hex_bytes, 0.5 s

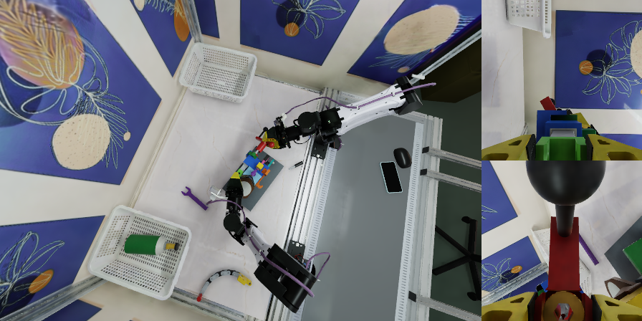R 102 694 244, -90 40 -18, 44 85 -30, 28. L -21 694 104, 7 0 100, -3 -100 0, 28. Camera 847, -1 97 23, 100 1 0

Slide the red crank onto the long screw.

82582F7FF7C383E7DEFFF80E7FA8008088107FBFFF
